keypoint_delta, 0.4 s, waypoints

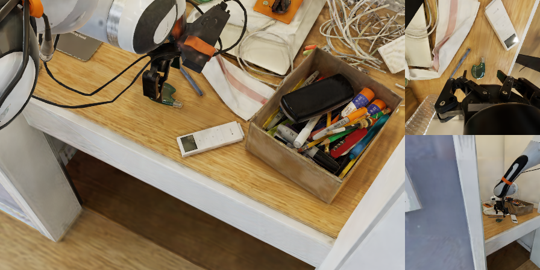R -72 835 621, 0 100 -1, -37 -1 -93, 87. Camera 893, 0 86 51, 100 0 0

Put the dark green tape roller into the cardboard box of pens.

R486522511500500500500500500
